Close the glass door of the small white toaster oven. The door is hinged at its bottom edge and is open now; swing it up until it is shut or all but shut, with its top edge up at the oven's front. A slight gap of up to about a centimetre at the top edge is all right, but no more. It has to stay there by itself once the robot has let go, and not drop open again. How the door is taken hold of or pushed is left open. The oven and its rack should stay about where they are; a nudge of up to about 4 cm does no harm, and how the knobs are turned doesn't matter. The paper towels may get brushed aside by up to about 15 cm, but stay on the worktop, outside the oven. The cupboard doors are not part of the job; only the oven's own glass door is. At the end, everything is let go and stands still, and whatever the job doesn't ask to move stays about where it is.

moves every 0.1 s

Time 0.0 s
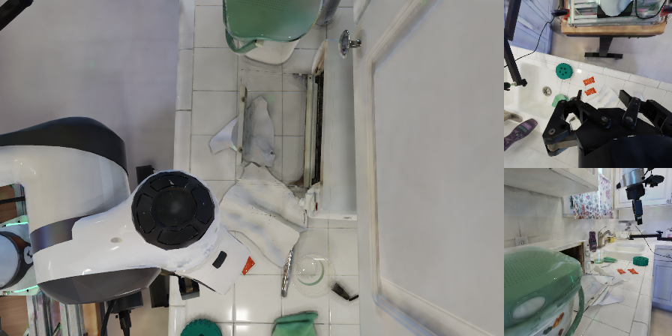C584 R473669233485597479478517596088e369568228

R504511510502502497460
R508521520505504494460
R511531530507506491460
R508528528506505493460
R508529530506506492460
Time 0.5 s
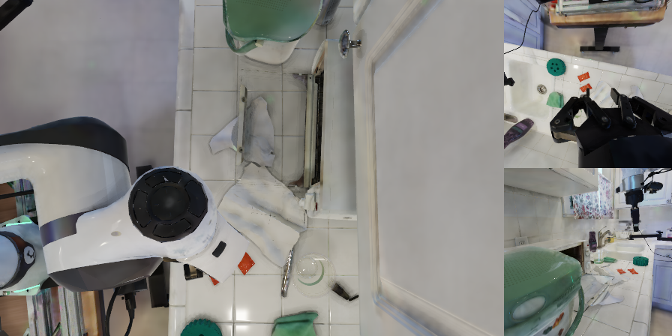C584 R476676240491598485483514598050e370568229

R510530532507506491460
R512532535509507490460
R509527528507506492466
R509528528507506492475
R510529530508507491486
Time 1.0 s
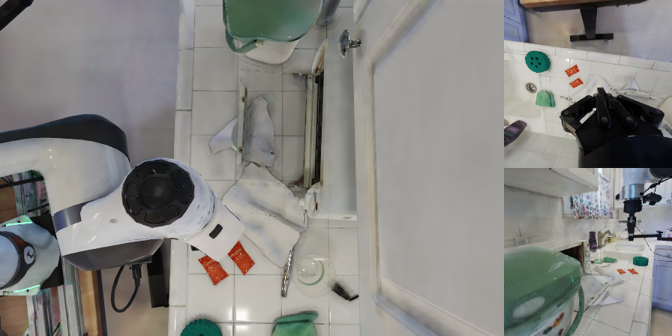C584 R480687250502600493490507599002e374568230

R512532534509507490500
R509527528507506493500
R509528529507506493500
R511529531507507492500
R512531534508507491500
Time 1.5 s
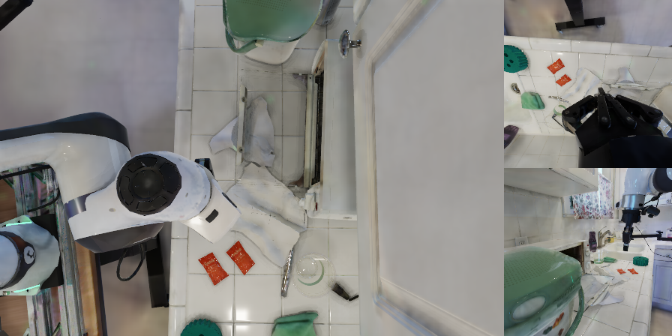C584 R484697260512599501497499600000e380568232

R509527529507506493500
R508525526507505493500
R508521522506505494500
R508518520505505494500
R506516518505504495500
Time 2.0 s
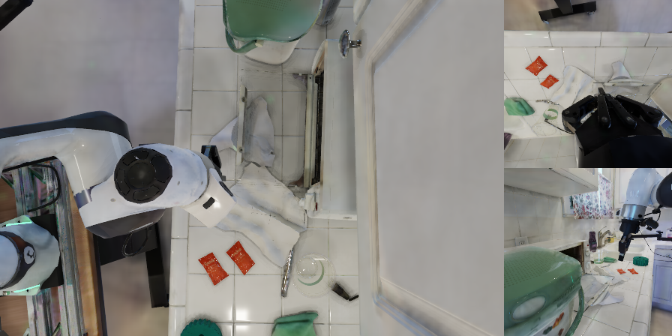C584 R487706268520598507502492600000e388570234

R506513516504504496500
R505511513503503497500
R504509511503503497500
R504508510503502497500
R504507510502502497500
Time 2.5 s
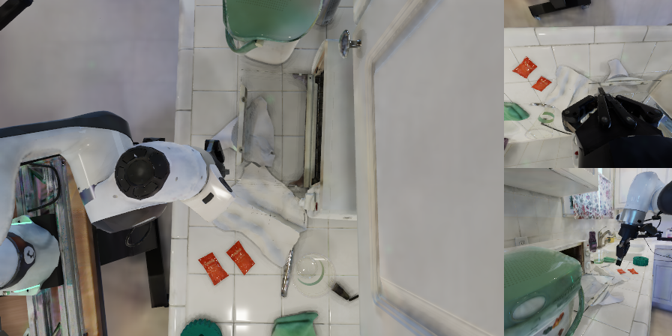C584 R488710272524597510505489599000e393571236

R503507510502502497500
R503506509502501498500
R502504507
R501502505
R502500504
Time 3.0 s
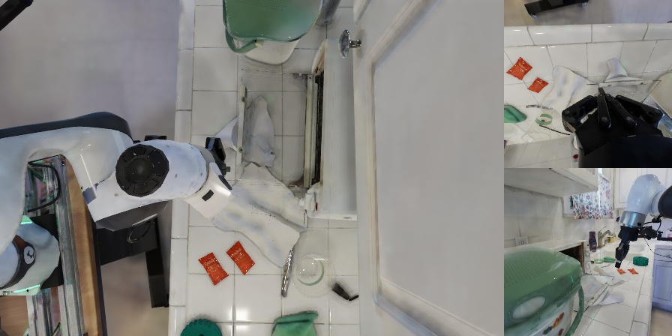C584 R489711274525596511505488599000e395572236

R502499504
R501500503
R500500502
hold
hold
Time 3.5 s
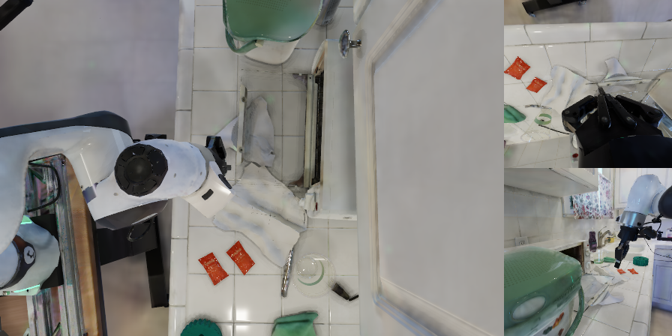C584 R489711274526596511506487599000e396572236

hold
hold
R499515500501500498500
R499530500501500496500
R497544499502500495500
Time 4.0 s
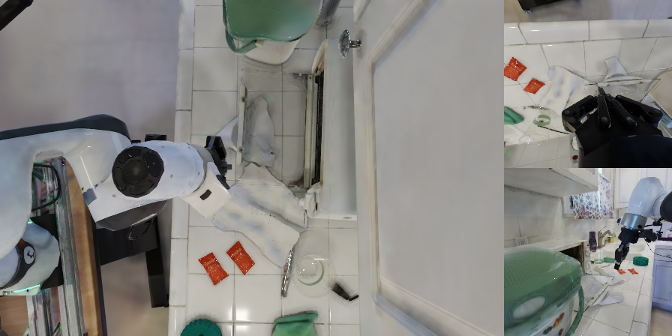C584 R489714275529595512506485599000e399573238

R497542498501500496500
R500544497502500495500
R504543499502501493500
R508539499502501493500
R510536499502501493500
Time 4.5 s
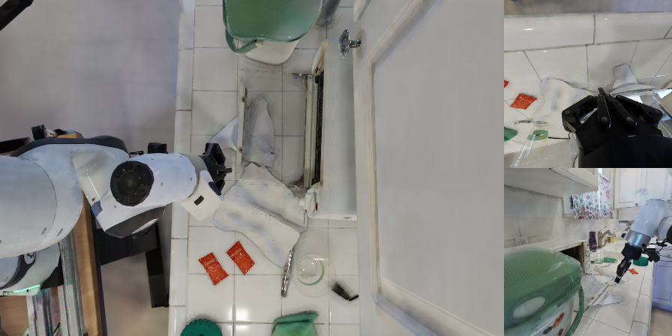C584 R488729275536592515506481598000e413581245

R514527498501501495500
R519519498501501495500
R521510498500500497500
R521504499
R518491499500500498500
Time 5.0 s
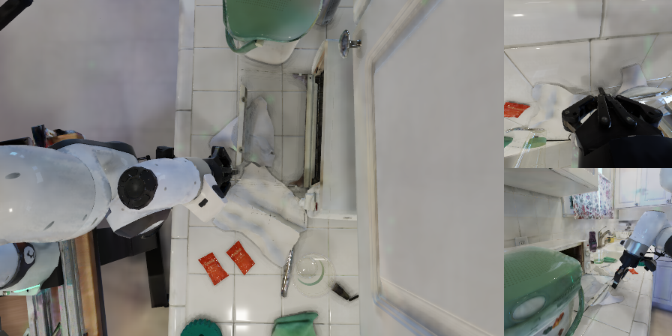C584 R493735275541590516506480598000e420587249

R515480498500500497500
R515466497
R516453496500500497500
R525439495500501496500
R533429494500501496500
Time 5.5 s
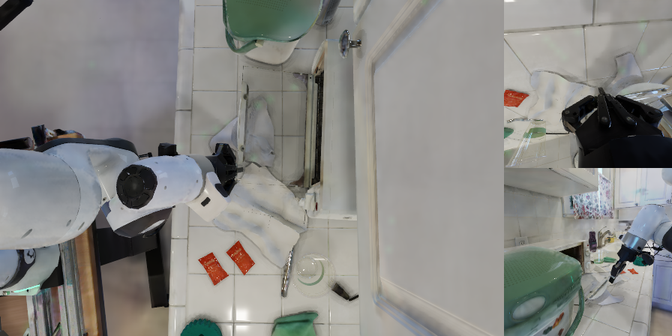C584 R496727275543589517506479598000e416583247

R543427493499500496500
R550429492498500497500
R557437491497499498500
R560447490496499500500
R548465490496499501500
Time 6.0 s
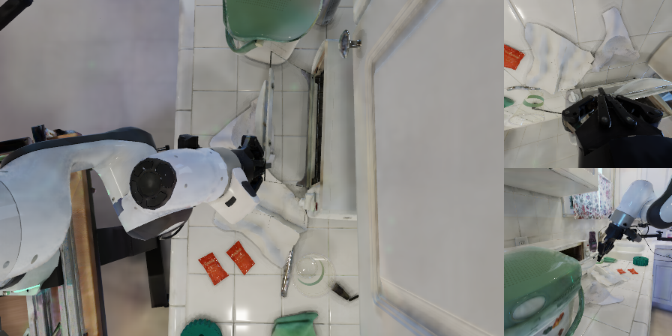C584 R511706275547587517507477597000e406576238

R534480491496498501500
R521490493496498502500
R513497495496497502500
R512498495496497502500
R512498494496498502500
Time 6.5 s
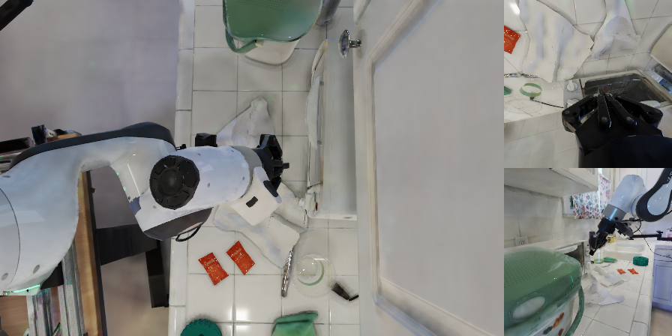C584 R520700274548586516507478597000e407576236

R513498493496498502500
R512498493496498502500
R510499493497498502500
R507500492497498502500
R505500492497498502500
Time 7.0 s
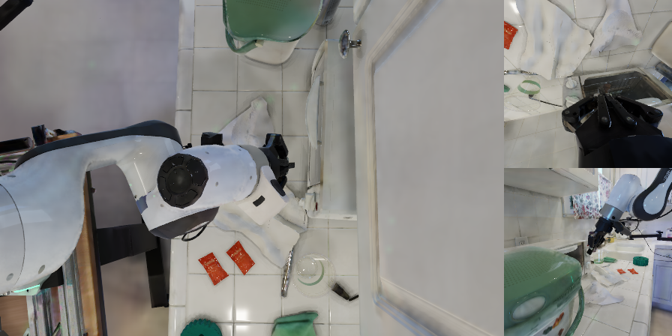C584 R522699274548587516507479597000e408576236

R504500493497498502500
R503500494497498502500
R503499495497498502500
R502500496
R501500498
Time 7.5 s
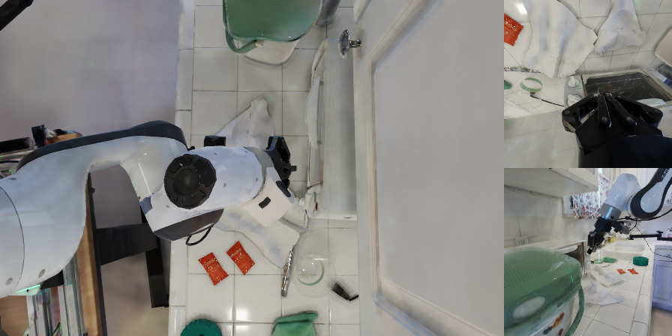C584 R523699273546588514505482598000e408577236

hold
hold
hold
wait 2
R487493501500500502540
R473486501500500504540
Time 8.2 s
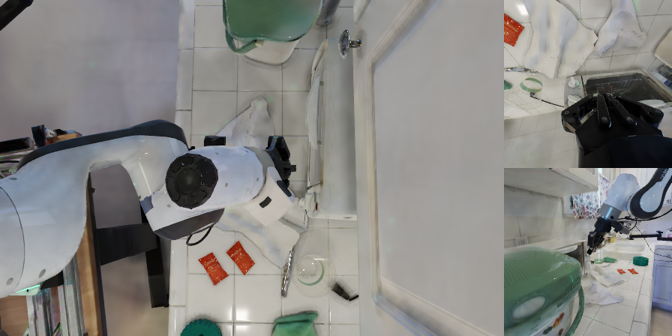C584 R522699273544589514505482598007e407576235

R463479501499499505540
R462477498498499504540
R461475495498499504540
R463478493498500503540
R465481493498500503540
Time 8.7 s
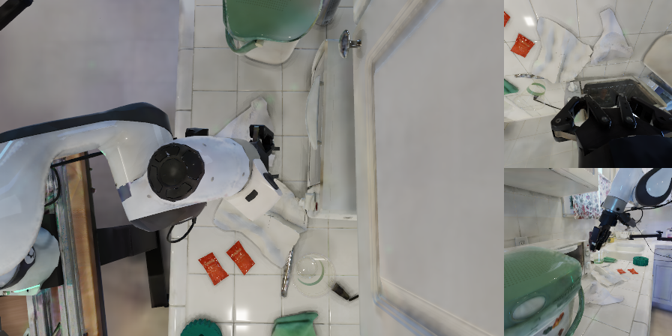C584 R514694275539591514505483598050e399573235

R469484493498500503538
R473487493499500502528
R477489494499500501519
R479490494499500501509
R480491495
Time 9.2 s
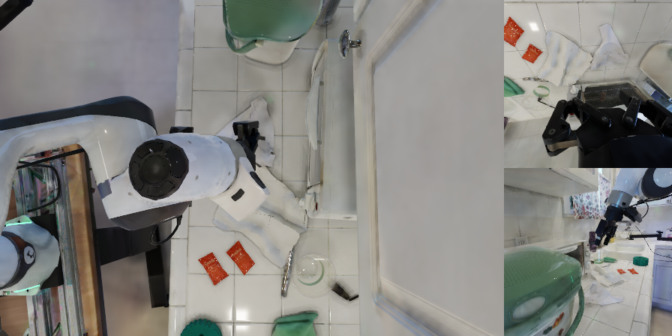C584 R507690275536593513505484599088e391570235

R481491495
R482490496500501501500
R484492496
R487493497
R489494497
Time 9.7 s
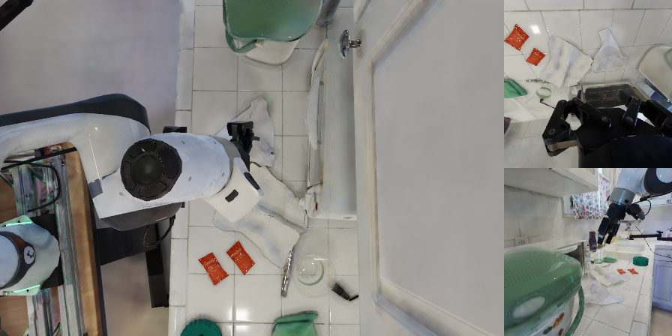C584 R505689274534593513505484599088e388570235

R490495498
R490496498
R490496498
R491496498
R494496498
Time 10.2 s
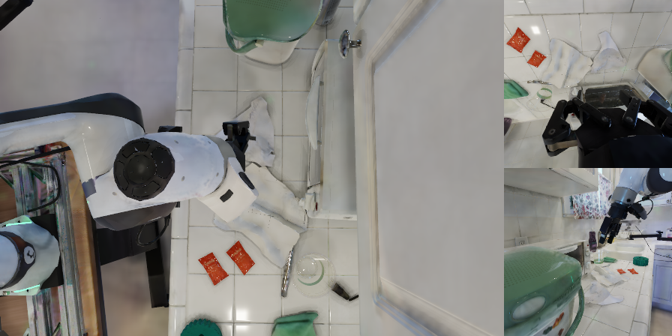C584 R503688274534593513505484599088e386569234

R497497498
R500499498
hold
R502502500
R502502501
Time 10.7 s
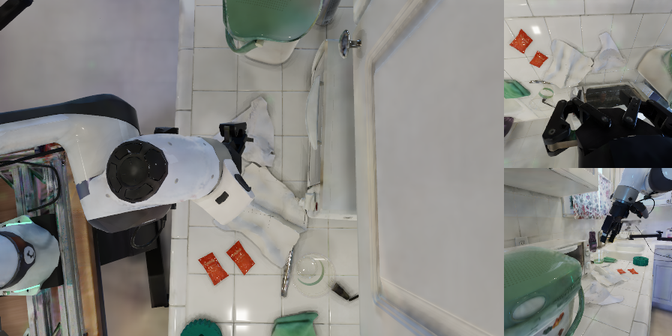C584 R502687273535593513506484599088e384569234

R502502501
R502502501
R502502501
R502502501
R502502501
R502502501
R502501501
R502501501
R502500501
R502499501
R502499501
R502499501
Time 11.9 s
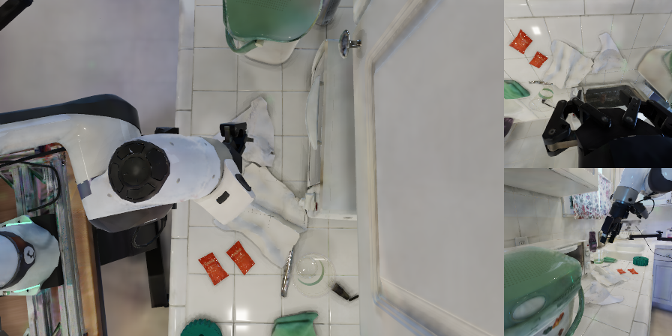C584 R502688273534593513506484599088e385569234

hold
hold
hold
hold
hold
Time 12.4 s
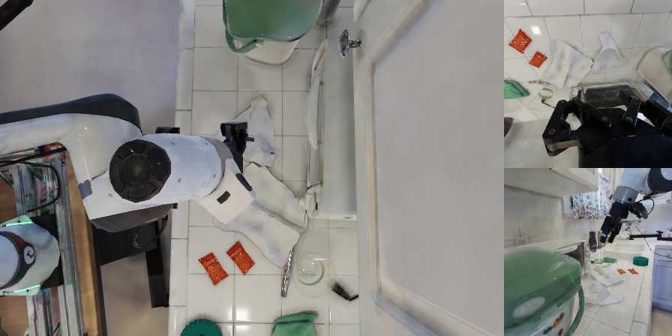C584 R502688274535593513506484599088e385569234

hold
hold
hold
hold
hold
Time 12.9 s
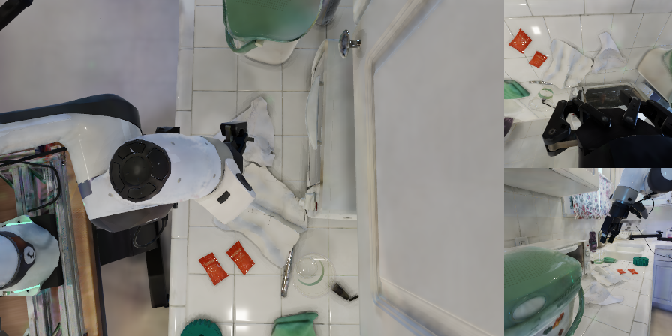C584 R502688274535593513506484599088e385569234

hold
hold
hold
hold
hold
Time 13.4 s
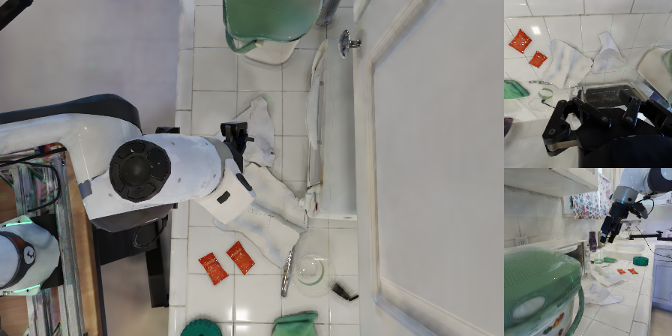C584 R502688274535593513506484599088e385569234

done
